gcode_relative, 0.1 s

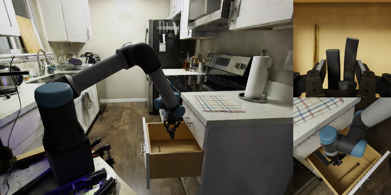R 700 -56 -251, -4 4 -100, 72 -69 -5, 41. Camera -123 -589 373, 68 65 -34, 69 -72 -1

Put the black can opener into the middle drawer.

G91 G1 X-7.7 Y2.9 Z-30.1 A0.0 B0.0 C0.0 S0.8
